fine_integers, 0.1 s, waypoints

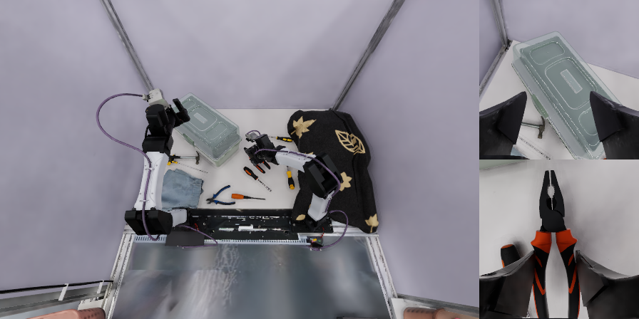R 357 -41 55, 50 38 -77, 61 -79 0, 54. L 397 325 373, 96 12 -24, 19 -95 25, 86. Camera -177 29 982, 49 2 -87, 1 -100 -2
35670,-4057,5532,-26249,-8916,-9353,5441,39710,32503,37287,23691,4672,18790,8560

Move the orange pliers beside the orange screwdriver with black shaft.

35373,-4106,8931,-26205,-8875,-9433,1373,39713,32501,37318,23678,4674,18800,8560
